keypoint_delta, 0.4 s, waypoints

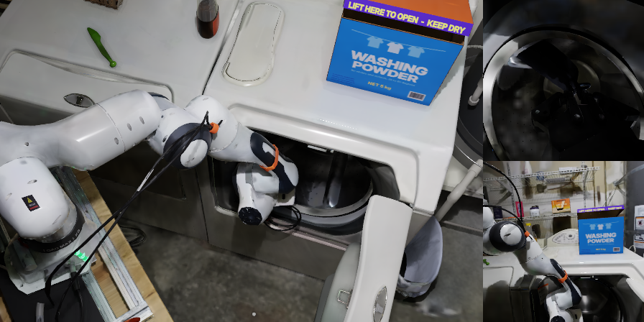R 138 1477 800, 34 56 76, -69 -41 60, 13. Camera 1113, 0 87 49, 100 0 0

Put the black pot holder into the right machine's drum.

R506508512485499506502509491
